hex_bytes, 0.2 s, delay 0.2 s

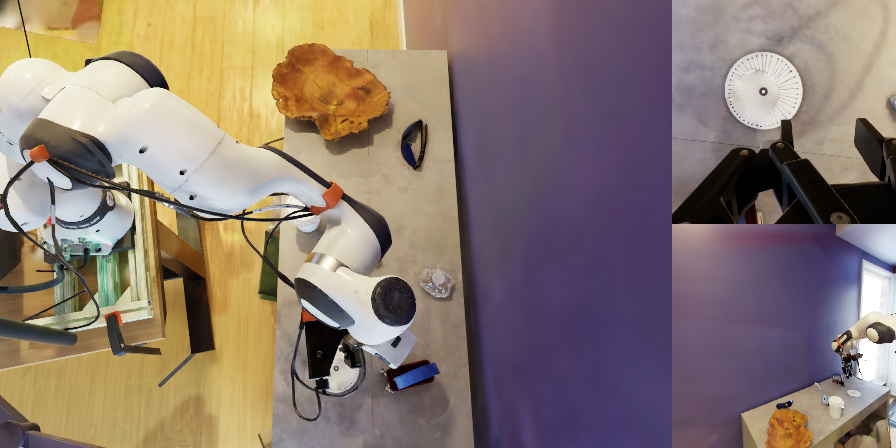R 18 1027 88, -19 98 -6, -13 3 99, 49. Camera 1192, 0 95 30, 100 0 0

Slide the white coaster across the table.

7F07518A57FF78586D700
